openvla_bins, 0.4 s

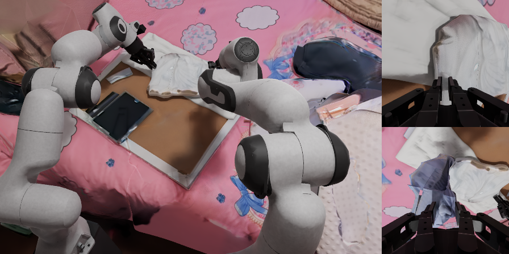R 115 -227 1270, -11 -6 99, -98 19 -10, 30. L -171 -271 1526, 53 54 65, 81 -10 -57, 10. Camera 1235, 0 -51 -86

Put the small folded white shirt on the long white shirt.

93 118 148 134 126 129 1 114 117 115 127 127 128 149
